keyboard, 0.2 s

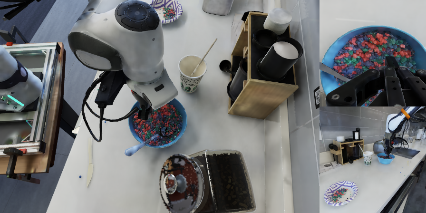R -41 580 274, 0 100 -3, 17 3 99, 3. Camera 651, -1 90 45, 100 1 0

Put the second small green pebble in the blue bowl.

> r1 x3
